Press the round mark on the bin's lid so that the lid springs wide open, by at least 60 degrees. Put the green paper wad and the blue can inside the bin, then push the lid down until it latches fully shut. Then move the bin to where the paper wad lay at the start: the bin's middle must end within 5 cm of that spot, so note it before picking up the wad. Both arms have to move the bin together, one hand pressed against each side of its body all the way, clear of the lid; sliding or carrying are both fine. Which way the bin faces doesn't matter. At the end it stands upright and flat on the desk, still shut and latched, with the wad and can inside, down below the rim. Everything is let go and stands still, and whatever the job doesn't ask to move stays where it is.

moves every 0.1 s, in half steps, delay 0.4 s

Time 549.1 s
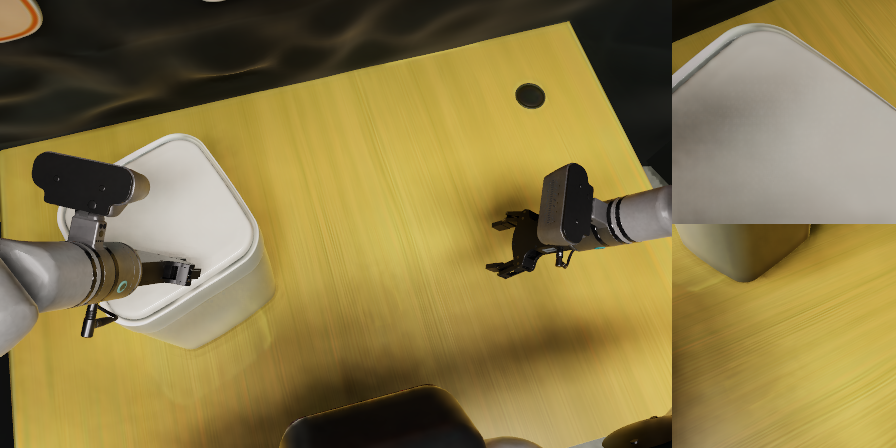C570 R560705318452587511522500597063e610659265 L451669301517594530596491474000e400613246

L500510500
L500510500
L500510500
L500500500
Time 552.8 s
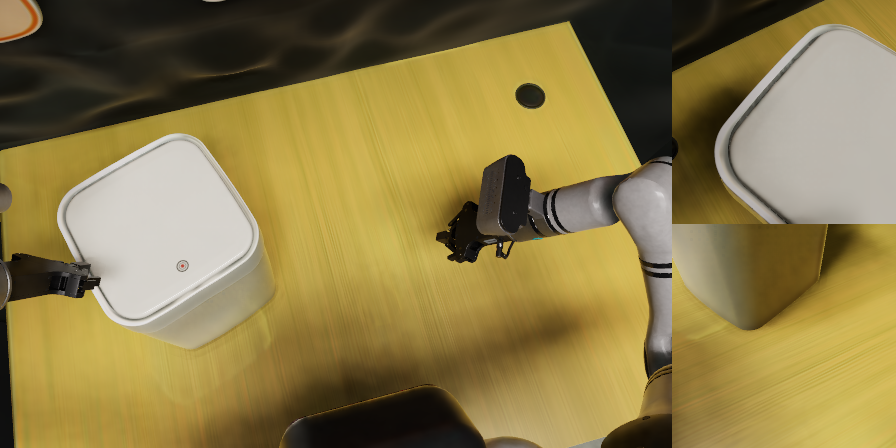C570 R539706322446583511520500598000e600664271 L426660296520592534595491469000e392612227

R466500506 L478516496505502497500
R468502504499498504500 L479518495505502497500
R467500506 L478516496
R470500505501498502500 L478516496502500499500
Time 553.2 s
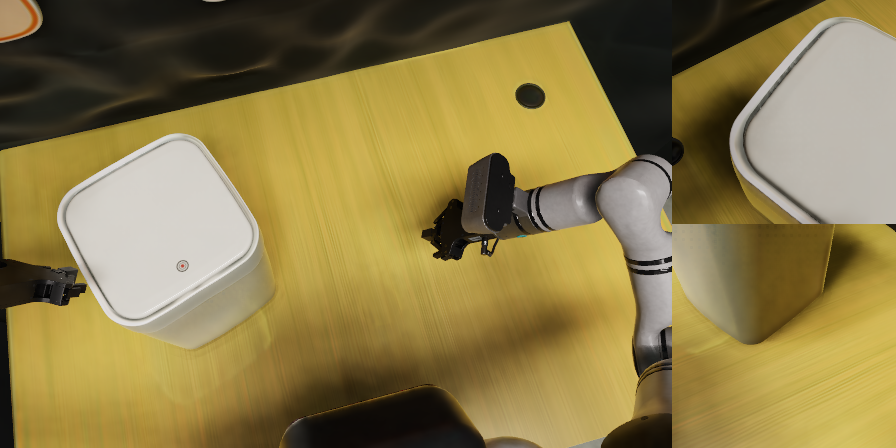C570 R533706323444582511519500598000e597665273 L422662295522591536594491466000e391614223

R470500505 L484516498507502498500e500530485
R470502505501500504500 L488520499507504498500
R467500506 L492524498505504497500
R468500504499498504500 L492520500505504497500
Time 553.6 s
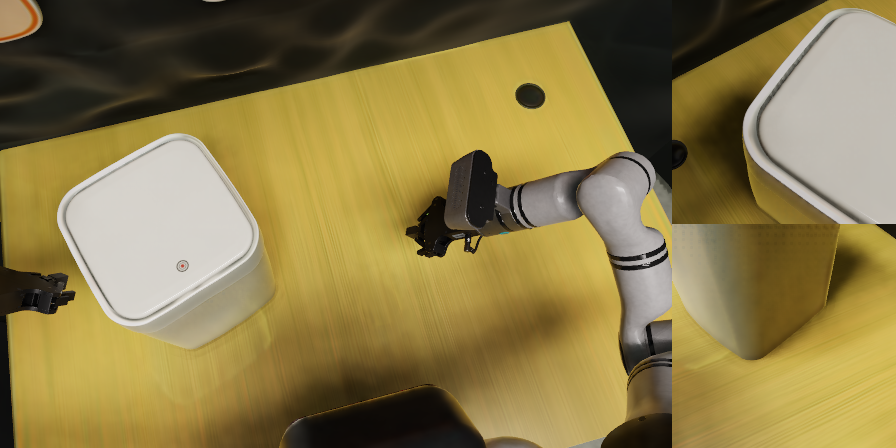C570 R527706324442581510518500598000e594666275 L418665294523589538593491464000e390618218

R466500506 L490520499507504498500
R468500504501498504500 L489520501507504498500
R468500504 L490522499505504497500
R472502505 L492520500505502497500
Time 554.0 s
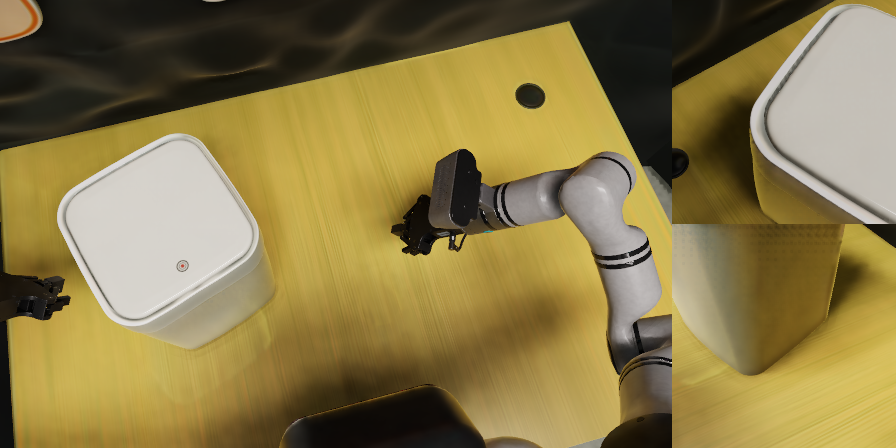C570 R521707325440580511518500598000e591667276 L415669294526587541591492460000e390624215

R470500505501498504500 L494520500505502497500
R468500504 L496520501507504498500
R468502504 L497520503507504496500
R466500504501498504500 L496522501507504496500
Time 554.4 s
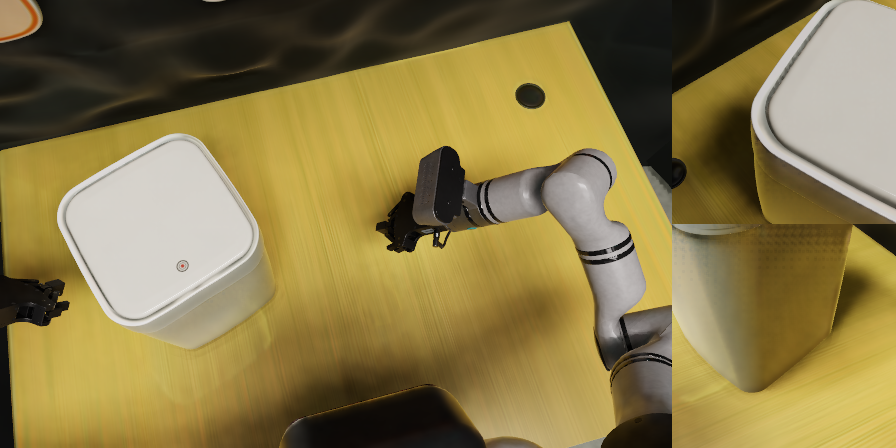C570 R515707326439578510517500599000e588668277 L414673294529585544589493456000e391629213

R468500504 L496522501507504498500
R468500504 L496522501505502497500
R467500506501498504500 L497520503505502497500
R470500505 L497518503505504497500
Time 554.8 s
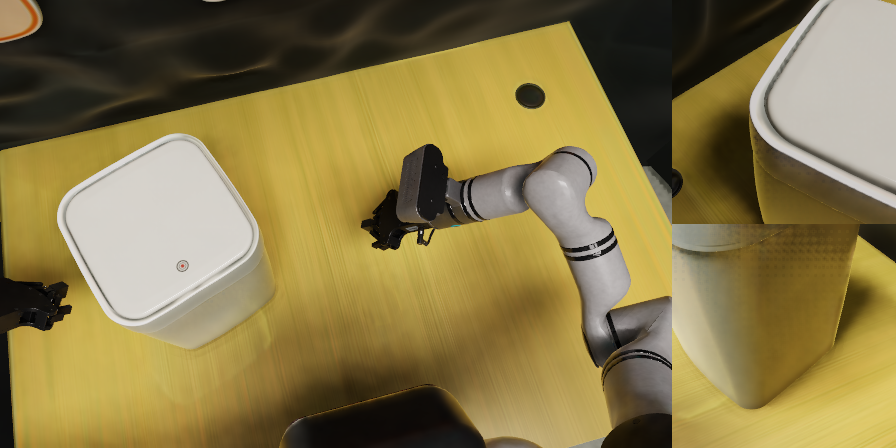C570 R510707327437577510516500599000e585668279 L413677295532582547587493452000e391633210

R470502503 L498520501505504497500
R468500504501498504500 L498522501507502498500
R468500504 L498522501507504498500
R468500502 L498520501505504497500
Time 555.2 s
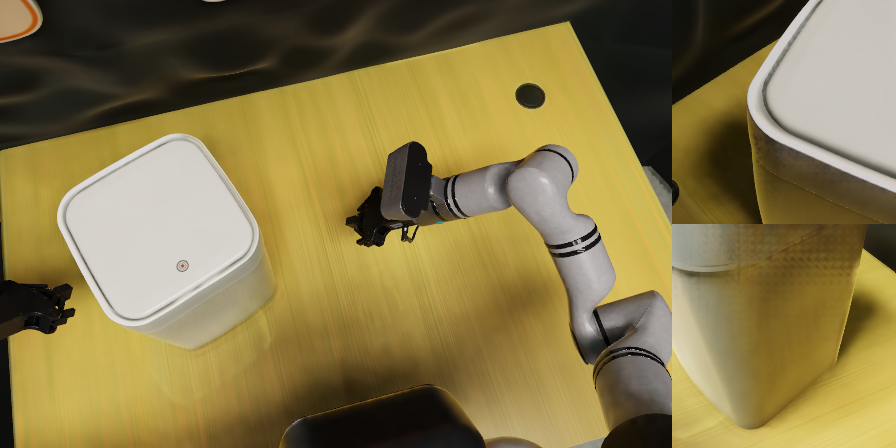C570 R504707328435575510515500599000e582668280 L413680295535580549585494448000e393638208

R466500504499498504500 L500520502505502497500
R466500504 L500522502505504497500
R466500504501498504500 L498524500505504495500
R468500502 L498520501505502497500
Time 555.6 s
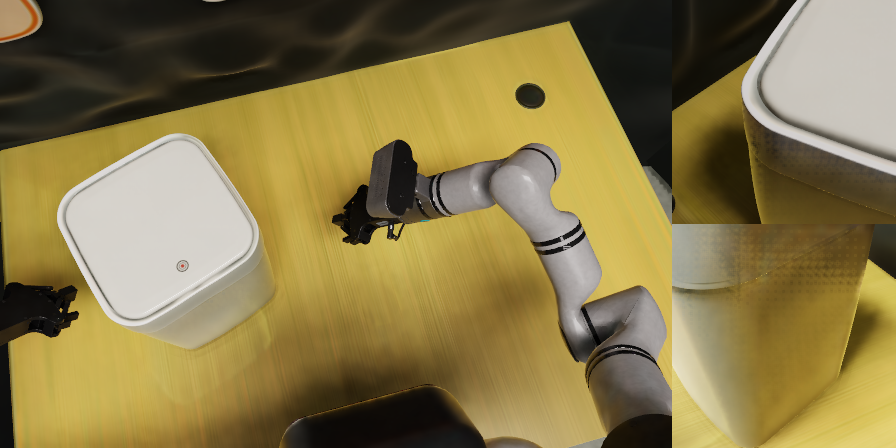C570 R498708329434574510514500599000e578669281 L412684296538577551583496444000e394642207

R472502503 L500522502505502497500
R468500502501498502500 L500524502507504498500
R466500504 L500526500505504497500
R468500504501498504500 L501526502505504497500
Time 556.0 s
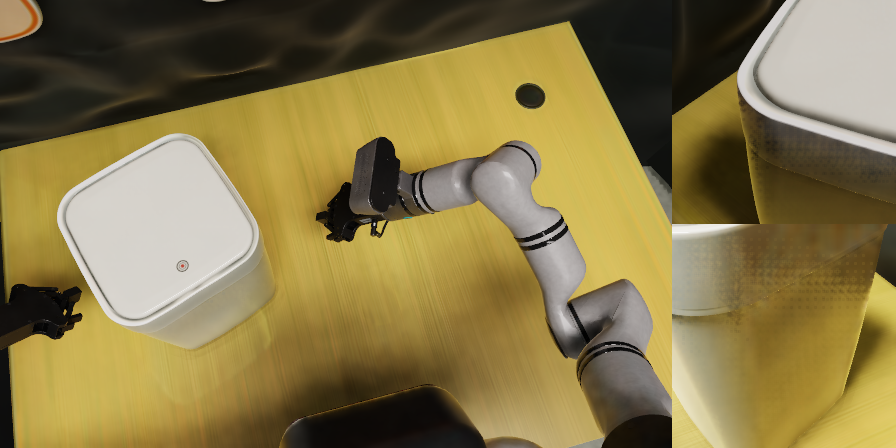C570 R492708330432573509513500599000e575668282 L412688296541574553581497441000e396646206

R468500504 L501526502505502497500
R468500502499498504500e493492511 L501526502505502497500
R467498502e493490511 L500526500505504497500
R473498508501500502500 L500524500
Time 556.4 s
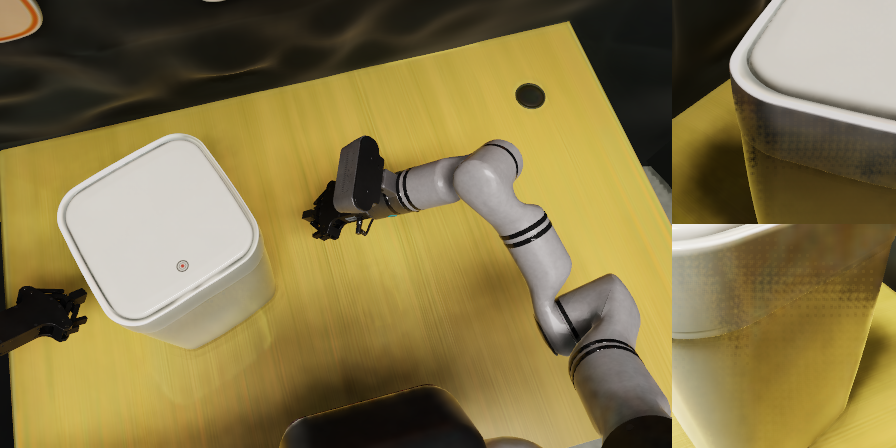C570 R486708331431572509513500599000e571668284 L412693297544571555579499438000e397649206

R472500505 L503524503500502498500
R470502503501498504500 L505526505
R467500502 L507526506
R468498502 L507524506
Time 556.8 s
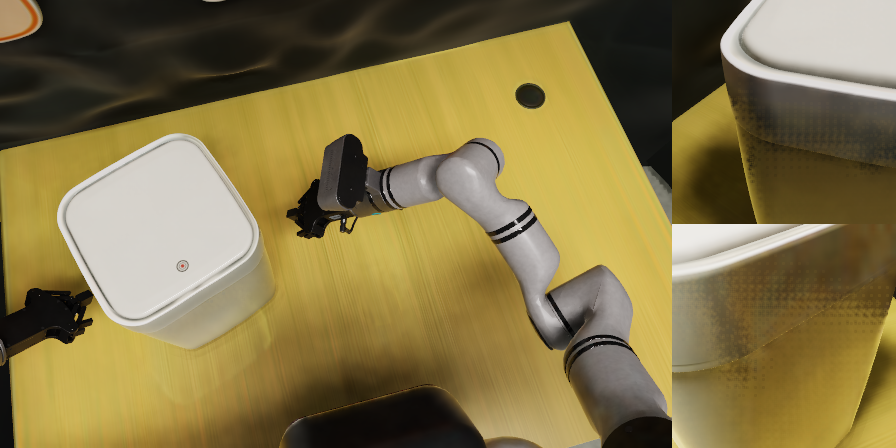C570 R480708332429570508512500599000e569667285 L413698297547568556577500436000e399652206

R468498502501498504500e493488513 L505522505502500499500
R472500503e495488511 L505520503
R482498508 L503520503
R480496505 L501520502
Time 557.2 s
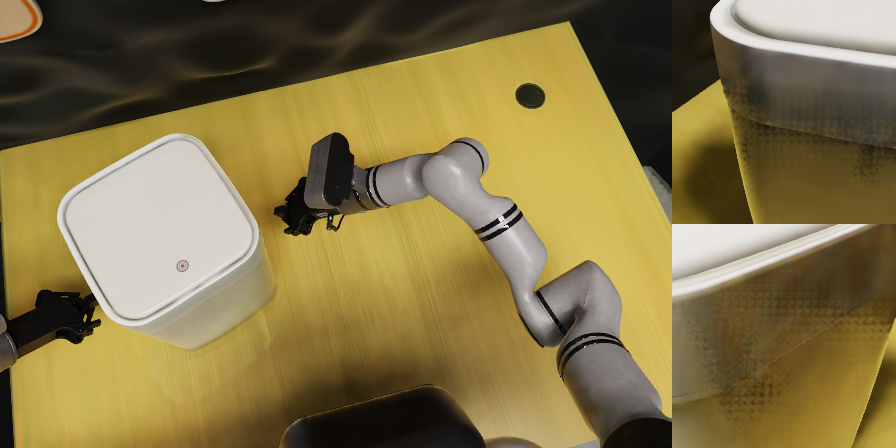C570 R475709333428569508511500599000e566666286 L413703298548568556576500435000e401655207

R481500503501498502500 L503518503
R481500501 L505514503
R483498496 L507508504
R484496492 L509502506
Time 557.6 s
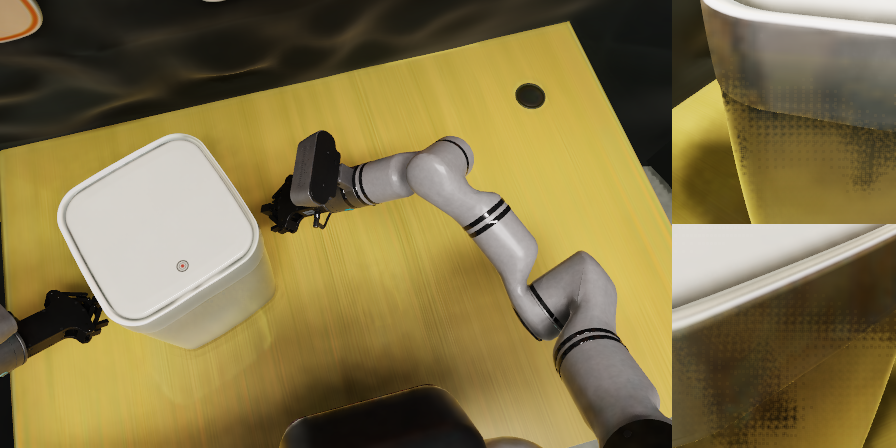C570 R471709334427568508511500599000e564664288 L414706299548567557576500435000e402657207

R488500491e505494505 L509500506
R487500493e507492506 L509502506
R492496500 L509502506
R492496498 L509500506
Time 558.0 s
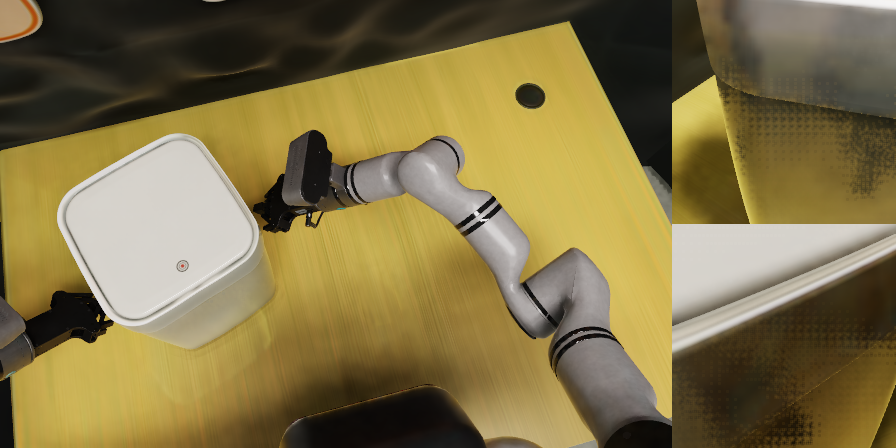C570 R467709334426567508510500599000e562663289 L415709299548567557576500435000e403658208

R493498494 L507500506
R493498496 L505500505
R491500496 L507500506
R489500493 L507500506
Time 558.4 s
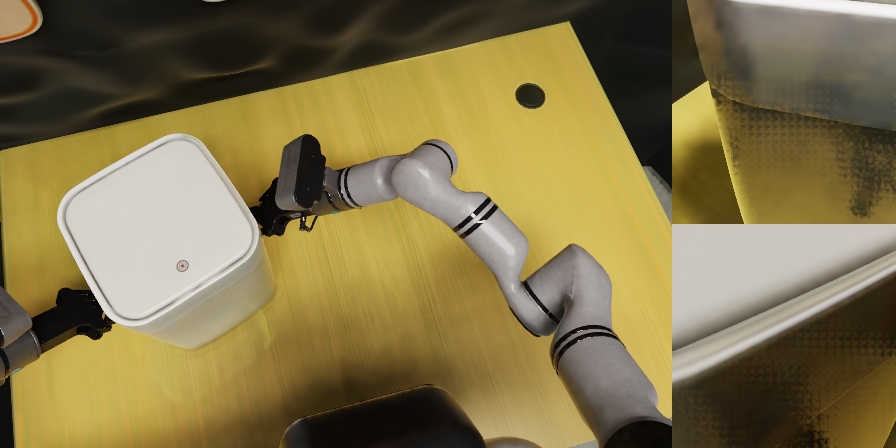C570 R465709333426567508510500599000e562663289 L417709300548567557576500435000e403658208

R489500493e505494505 L507502504
R490498491e506492508 L507502506e509510506
R489494493 L513498505e509510506
R486494490 L517496506
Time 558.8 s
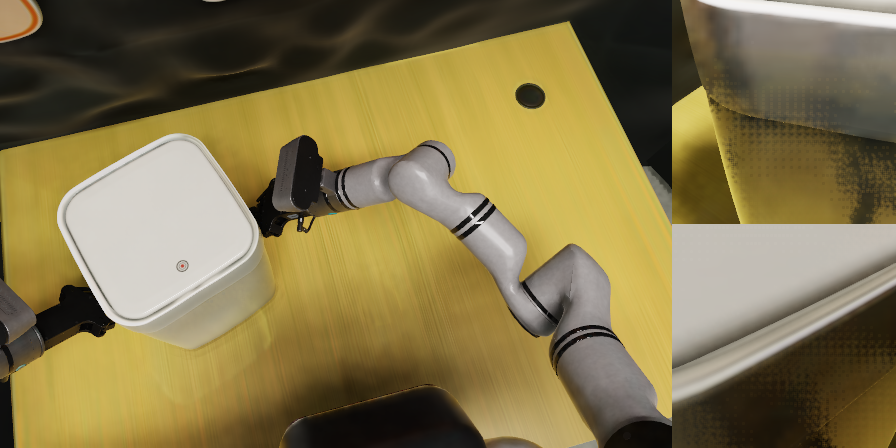C570 R465709332426567508510499599000e562663289 L418709301548567557576500435000e403659209

R484494490 L518496509
R483494487 L519496507
R483494485 L519494505
R483492485 L519494505
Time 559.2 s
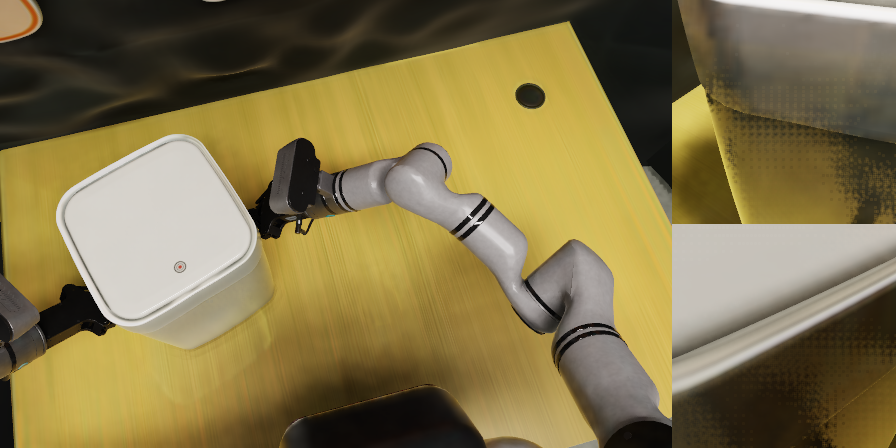C570 R464710332427568509511499599000e563662290 L418710302547568557577501436000e404660209

R483492485 L519494505
R483492485 L519494505
R483492485 L519494505
R483492485 L519494505
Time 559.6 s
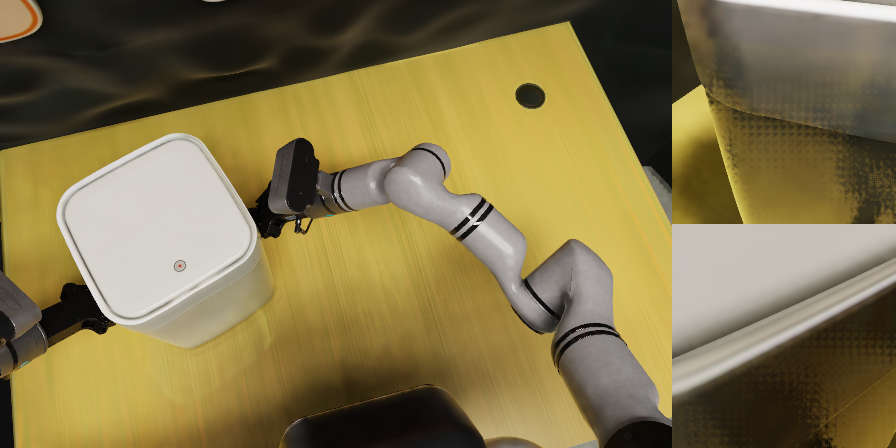C570 R464710333427568509511498599000e563662290 L418710302546568557577501436000e404660209

R483492485 L520494503
R483492485 L520494503
R496492484 L530494506501504496500
R508492484497500505500 L540494506501506496500
R512494485 L544494505503508495500
R514494487497502503500 L546492506503508495500
R516492487 L548492506501506494500
R516492487499502504500 L550492507501506494500
R516492487 L550492507503508495500
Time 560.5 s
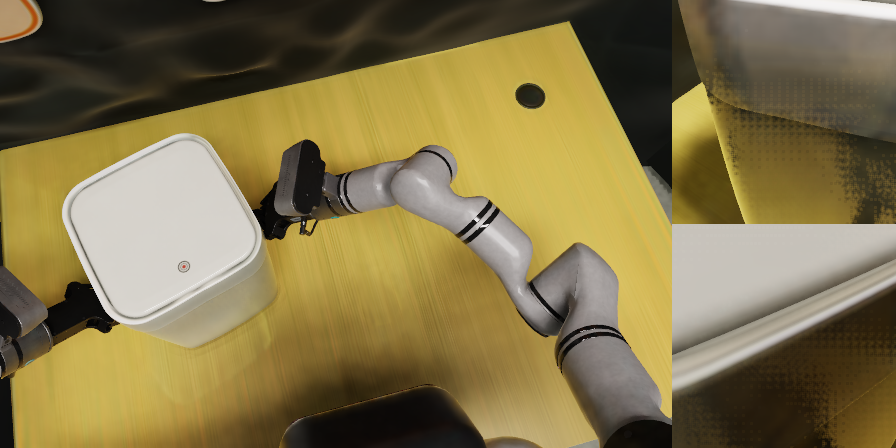C570 R467710332427568510512499599000e565663289 L420710303546569556577501436000e405661209

R516492487 L548492506501508494500
R518492488497502503500 L550492507501506494500
R518492488 L550490507503508497500
R505492489 L540490504501506494500
